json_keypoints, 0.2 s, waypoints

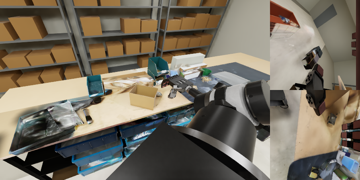R 383 -725 82, 73 48 -48, 40 -88 -28, 100, tips -32 88 164, 24 193 214, 19 220 190, 20 238 159. L 404 480 60, 94 -1 -34, -12 -94 -32, 122, tips -34 -91 164, 70 -223 214, 65 -250 189, 62 -267 155. Base. Head -44 38. Camera 89 -40 655, 56 -55 -61, -70 -72 1
{"right": {"points": [294.9, -783.3, 139.2, 359.2, -672.8, 98.6, 406.7, -777.9, 65.3], "thumb": [-32.1, 87.9, 164.0], "index": [23.6, 193.5, 213.8], "middle": [18.8, 219.9, 190.0], "ring": [19.6, 238.3, 158.8]}, "left": {"points": [291.7, 481.3, 101.3, 395.6, 413.6, 37.7, 413.3, 547.1, 82.8], "thumb": [-34.1, -91.0, 164.0], "index": [70.3, -223.1, 214.1], "middle": [65.0, -250.0, 188.6], "ring": [61.8, -267.1, 155.1]}, "base": [0.0, 0.0, 0.000], "head": [-0.766, 0.663]}

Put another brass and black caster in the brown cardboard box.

{"right": {"points": [296.1, -774.1, 133.2, 359.0, -662.8, 92.7, 407.5, -766.9, 59.0], "thumb": [-32.3, 88.1, 163.4], "index": [22.9, 193.2, 213.6], "middle": [18.3, 219.6, 189.8], "ring": [19.1, 238.0, 158.6]}, "left": {"points": [291.5, 481.5, 101.3, 395.4, 413.8, 37.6, 413.1, 547.2, 82.8], "thumb": [-34.3, -90.9, 164.1], "index": [70.2, -223.1, 214.1], "middle": [64.8, -250.0, 188.6], "ring": [61.7, -267.1, 155.1]}, "head": [-0.763, 0.663]}
